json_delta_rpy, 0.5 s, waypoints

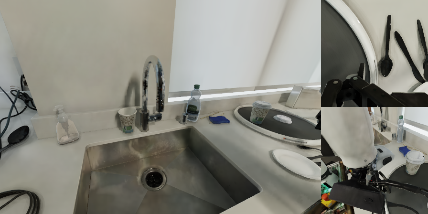R 288 -324 92, 1 3 -100, -77 63 1, 87. Camera 122 550 395, 84 -36 -40, -37 -93 5

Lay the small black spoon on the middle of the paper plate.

{"arm": {"position": {"x": -3.9, "y": -5.3, "z": -20.9}, "rotation": {"roll": -1.7, "pitch": 0.6, "yaw": -0.5}}}
